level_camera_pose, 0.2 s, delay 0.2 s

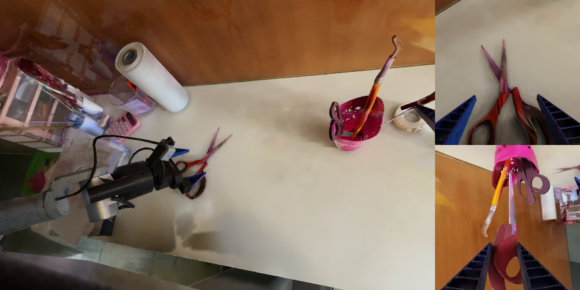R 180 422 183, -53 42 73, -83 -9 -55, 41. L -326 659 198, 54 73 42, 61 0 -79, 95. Camera 703, -34 88 33, 93 36 0
R545605296447542573417491445041 L418665300554573542561500421095

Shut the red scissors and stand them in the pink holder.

R542608295447538576417490446000 L418665300554573542561500421096
